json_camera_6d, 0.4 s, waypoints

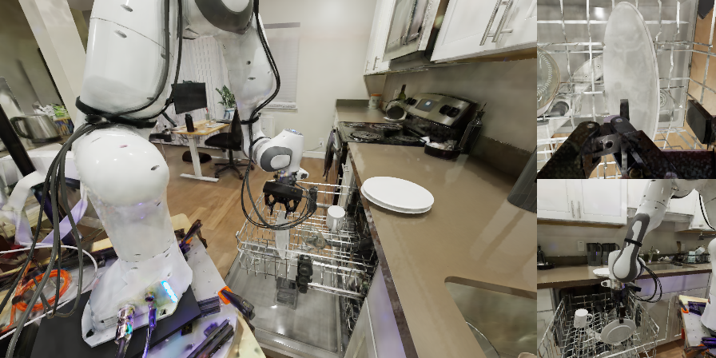R 43 146 800, -12 88 46, -96 -22 17, 52. Camera 358, 0 -89 -45
{"arm": {"position": [0.043, 0.146, 0.800], "rotation": [-0.257, 0.425, -0.868, -0.959, -0.225, 0.173], "gripper": 0.052}}

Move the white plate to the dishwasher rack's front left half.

{"arm": {"position": [0.042, 0.161, 0.813], "rotation": [-0.273, 0.427, -0.862, -0.953, -0.242, 0.182], "gripper": 0.000}}
